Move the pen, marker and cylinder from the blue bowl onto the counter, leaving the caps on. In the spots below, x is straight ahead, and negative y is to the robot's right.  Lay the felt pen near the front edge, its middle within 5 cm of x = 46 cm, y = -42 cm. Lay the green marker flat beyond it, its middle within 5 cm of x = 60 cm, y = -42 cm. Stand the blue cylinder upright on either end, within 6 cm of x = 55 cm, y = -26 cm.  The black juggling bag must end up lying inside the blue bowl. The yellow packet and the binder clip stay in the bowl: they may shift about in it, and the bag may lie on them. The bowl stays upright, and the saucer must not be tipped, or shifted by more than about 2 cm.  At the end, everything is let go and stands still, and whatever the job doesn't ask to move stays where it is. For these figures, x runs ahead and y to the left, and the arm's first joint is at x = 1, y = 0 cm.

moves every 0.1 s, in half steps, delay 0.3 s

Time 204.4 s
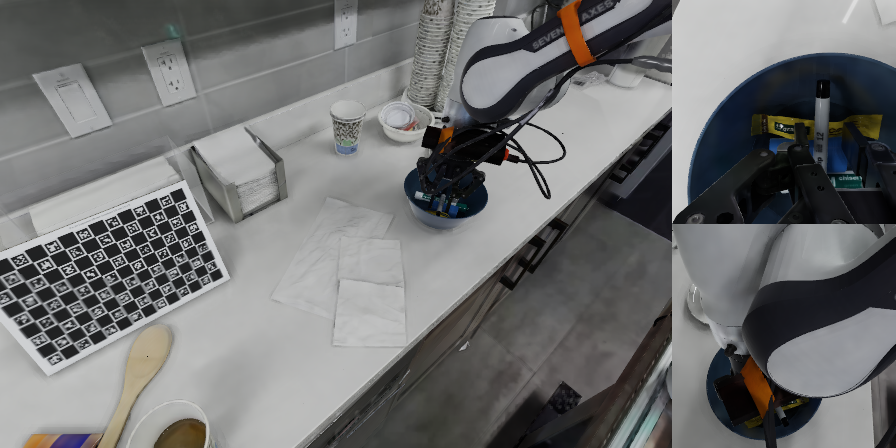C548 R557638383491597477407500537031e632507328

R502494500
R502496500
hold
hold
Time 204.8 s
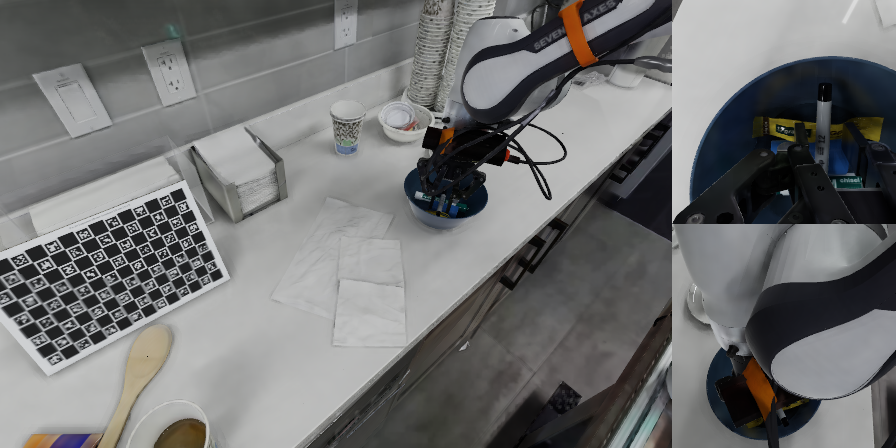C548 R557638382491597477407500537031e632507327

hold
hold
hold
hold
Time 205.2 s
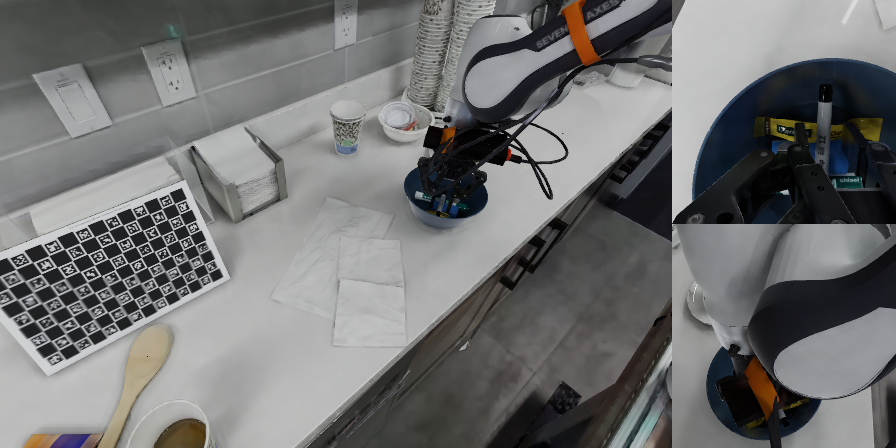C548 R557637382490597477407499537031e632507327

hold
hold
R500502500498498500468
R500502500498498500468
R500502500498500500472
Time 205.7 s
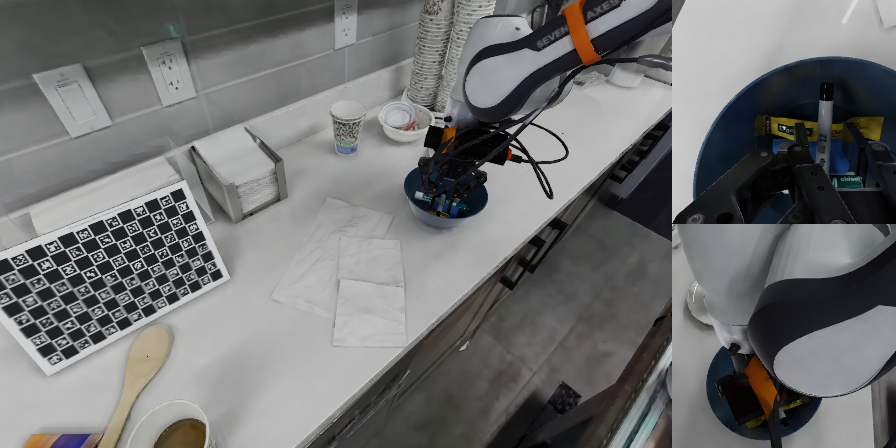C548 R558637382490597477407499537031e632507327

R500502500500500498482
R500502500500500498490
R500502500500500498490
R500492500500500498490
